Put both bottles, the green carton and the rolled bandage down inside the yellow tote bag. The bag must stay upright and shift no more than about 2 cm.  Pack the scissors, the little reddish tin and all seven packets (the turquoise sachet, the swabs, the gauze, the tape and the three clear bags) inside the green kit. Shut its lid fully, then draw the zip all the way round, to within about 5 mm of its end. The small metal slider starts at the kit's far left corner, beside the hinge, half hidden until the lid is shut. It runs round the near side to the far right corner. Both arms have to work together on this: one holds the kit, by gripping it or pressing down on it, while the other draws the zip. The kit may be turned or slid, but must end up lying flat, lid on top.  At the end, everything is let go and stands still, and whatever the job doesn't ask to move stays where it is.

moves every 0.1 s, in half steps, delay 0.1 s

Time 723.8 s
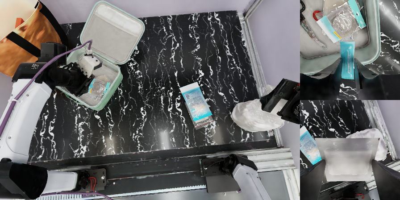C577 R599624281520575563595501469085 L432658303523594525571501430022

L437508546491506505490
L446508535491506505490
L445512533489504505490
L447512533489504505490
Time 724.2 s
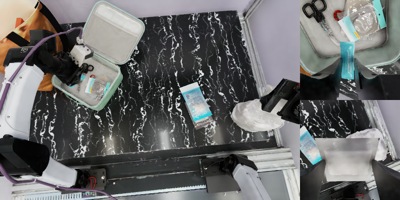C577 R599624281520575563595501469085 L423658312521595524572502430022

L448522535489504505490
L451536525489504505490
L465556507489504505490
L478568498492506503490
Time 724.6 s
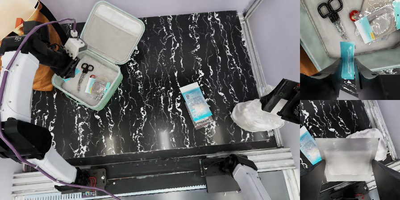C577 R599624281520575563595501469085 L416660319520595522572501431022

L486576497496506504490
L488584499498506504490
L487568505500504504490
L487560509502504504490
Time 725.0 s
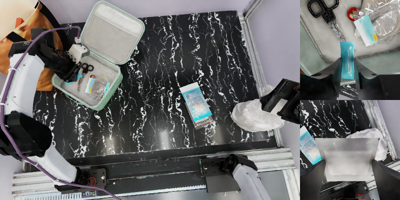C577 R599624281520575563595501469085 L416669317520596518571498430022

L487554511504504504490
L489554505
L490552503
L490544503
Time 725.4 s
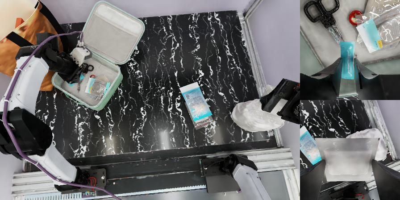C577 R599624281520575563595501469085 L415675318520596519571499430022

L488540501
L490538499
L490540497
L490540497
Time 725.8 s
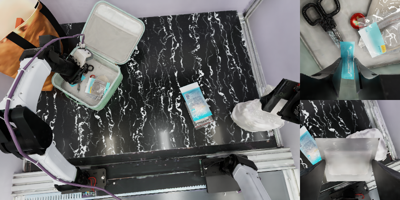C577 R599624281520575563595501469085 L415678319520596520571499430022

L490538497
L490532495
L490526495
L491524493498502504514
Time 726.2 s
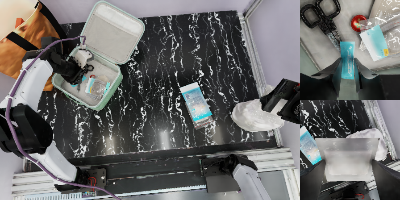C577 R599624281520575563595501469085 L415681319520596520571500430022

L491522493498502504514
L491522493498502504513
L491518493
L490512497
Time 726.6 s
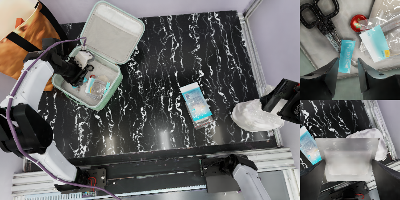C577 R599624281520575563595501469085 L415682319520596519571500429035

L494506499
hold
hold
hold
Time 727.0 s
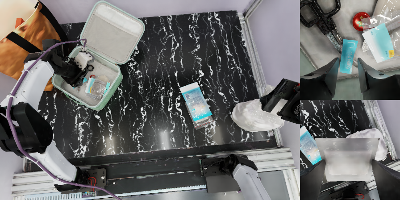C577 R599624281520575563595501469085 L414683319519596519570500429035

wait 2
L502466498
L502432498
L502400498
L502376500
L509376491
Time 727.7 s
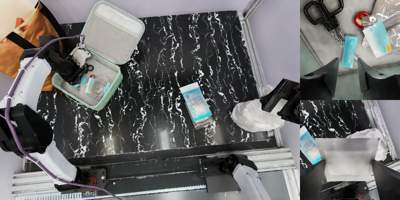C577 R599624281520575563595501469085 L414677320519596520570501429035

L516382477
L540410466494494497500
L564432458496490496500
L587452456498484496500
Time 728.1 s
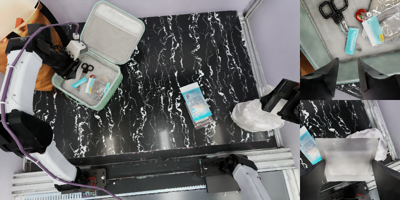C577 R599624281520575563595501469085 L414665320518596520571501430035

L603460458502482496500
L575462475506484497500
L568468487510480497500
L565470490512478497500
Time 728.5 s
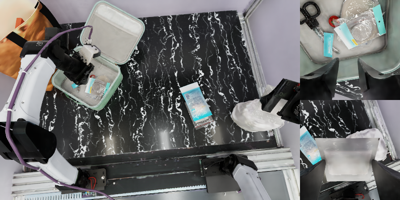C577 R599624281520575563595501469085 L428664314519597516573497432035

L574474485512474497500
L588470485515476495500
L590468489517476496500
L579468492517476496500
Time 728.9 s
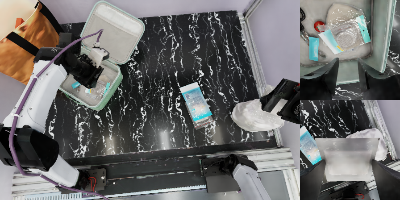C577 R599624281520575563595501469085 L436665310517597517578497437035

L565468496515478495500
L544470502515480495500
L538470502513484495500
L534470501513486495500
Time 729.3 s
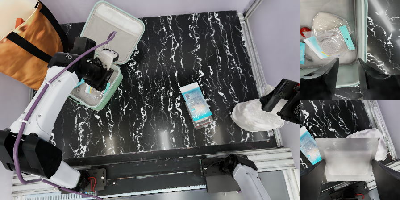C577 R599624281520575563595501469085 L447666308517596521582498443035

L536468500513488495500
L534466499513490495500
L532466499513490495500
L528466501512490497500
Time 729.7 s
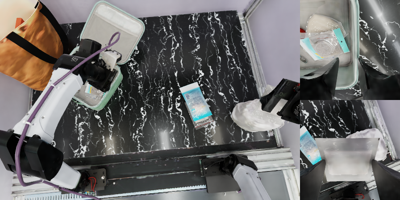C577 R599624281520575563595501469085 L451666307516596522584498446035

L528468501512490497500
L528468501512492497500
L524468502511492495500
L516466504511494495500
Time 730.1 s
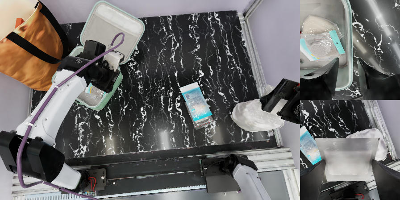C577 R599624281520575563595501469085 L454667306515596523585499448035

L512466505511494495500
L510466505512496497500
L510466505512496497500
L510466505512496497500
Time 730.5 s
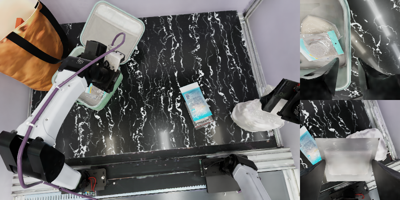C577 R599624281520575563595501469085 L454666306515596523586499449035

L510468505510496497500
L508480503506498497500
L504494502
hold
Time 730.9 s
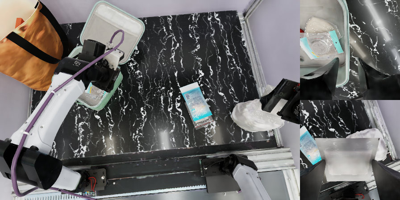C577 R599624281520575563595501469085 L455662307516595528587500450035

L500504502
L500504502
L500504502
L502504500
L502504500
L502504500
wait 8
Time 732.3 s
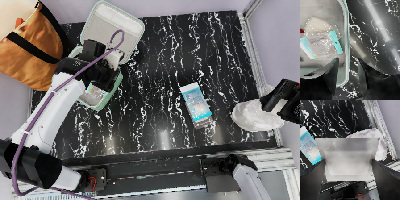C577 R599624281520575563595501469085 L455662307516595528587500450035

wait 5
L497516494
L495528487500498500500
L495532485
L495534485
L496522496
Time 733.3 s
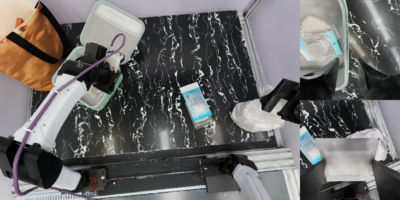C577 R599624281520575563595501469085 L455666305516595526587499450035

L498520500
L498514498
L498514498
L498514496
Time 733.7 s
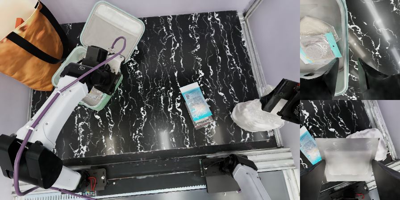C577 R599624281520575563595501469085 L455669306516595527587500450035

L496518496
L497522494
L497520494
L497516494
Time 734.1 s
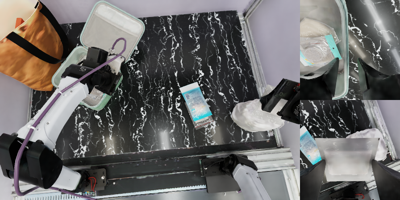C577 R599624281520575563595501469085 L455671306516595528587500450035

L497512494
L497510494
L497510492
L497508492498498500465
